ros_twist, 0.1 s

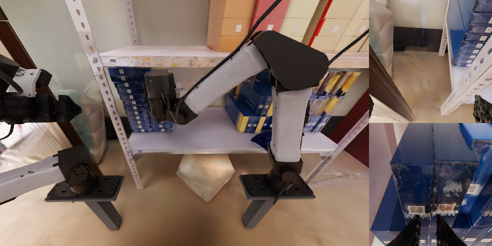R 272 122 240, 94 35 -2, -1 -3 -100, 17. L 107 356 236, 85 0 -52, 2 -100 3, 94. Camera -236 -4 426, 82 -1 -57, -1 -100 0

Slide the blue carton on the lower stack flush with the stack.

right_twist: {linear: {x: -0.034, y: -0.098, z: -0.039}, angular: {x: -0.49, y: -0.01, z: 0.08}}
right_gripper: {position: 0.023}
left_twist: {linear: {x: 0.000, y: 0.000, z: 0.000}, angular: {x: 0.00, y: 0.00, z: 0.00}}
left_gripper: {position: 0.094}
